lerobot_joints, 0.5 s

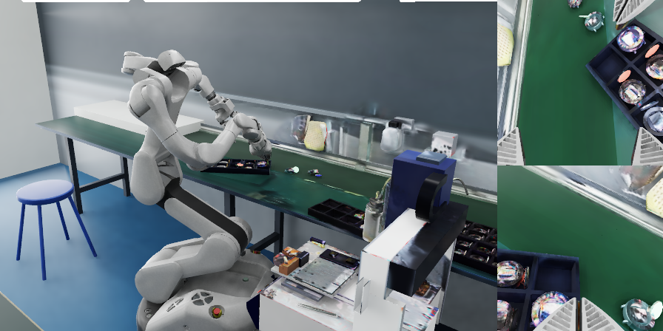R joints -34 3 -72 -102 -2 -56 38, 292 393 80, 0 75 -66, 96 19 21, 2. L joints 171 -15 -68 -167 -13 20 -32, 115 504 163, 54 28 -79, -31 -81 -50, 119. Camera 921 -1608 806, -32 88 -34, 94 34 0
{"right_j1.pos": -33.5, "right_j2.pos": 2.6, "right_j3.pos": -72.1, "right_j4.pos": -101.9, "right_j5.pos": -1.9, "right_j6.pos": -56.2, "right_j7.pos": 38.3, "right_grip.pos": 2, "left_j1.pos": 171.5, "left_j2.pos": -14.8, "left_j3.pos": -68.4, "left_j4.pos": -167.3, "left_j5.pos": -13.4, "left_j6.pos": 20.5, "left_j7.pos": -32.1, "left_grip.pos": 99}

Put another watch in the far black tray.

{"right_j1.pos": -34.4, "right_j2.pos": 2.3, "right_j3.pos": -72.4, "right_j4.pos": -99.5, "right_j5.pos": -1.7, "right_j6.pos": -53.7, "right_j7.pos": 38.5, "right_grip.pos": 0, "left_j1.pos": 171.5, "left_j2.pos": -14.8, "left_j3.pos": -68.4, "left_j4.pos": -167.3, "left_j5.pos": -13.4, "left_j6.pos": 20.5, "left_j7.pos": -32.1, "left_grip.pos": 99}
